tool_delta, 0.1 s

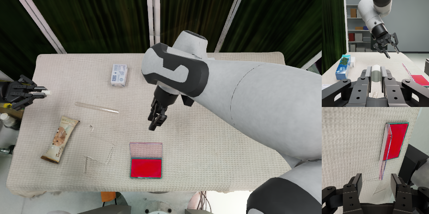R -25 716 229, -37 78 -50, 10 -50 -86, 42. L -408 661 315, 100 0 0, 0 -1 -100, 13. Camera 859, 1 93 37, 100 -1 0

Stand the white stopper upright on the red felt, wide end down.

R511505480511479493501 L497503526500500500490
